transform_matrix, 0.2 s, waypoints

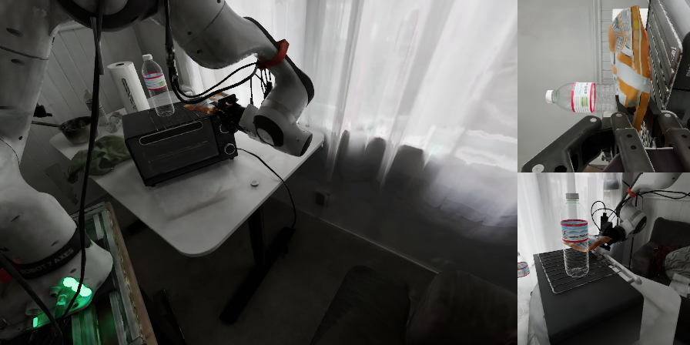R 503 200 245, -28 96 9, -4 9 -100, 22. Camera 197 -503 565, 42 65 -63, 81 -59 -7
matrix: 0.960 -0.038 -0.276 0.503 0.279 0.086 0.957 0.200 -0.013 -0.996 0.093 0.245; gripper: 0.022

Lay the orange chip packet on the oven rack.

matrix: 0.962 -0.028 -0.272 0.501 0.274 0.082 0.958 0.205 -0.005 -0.996 0.087 0.230
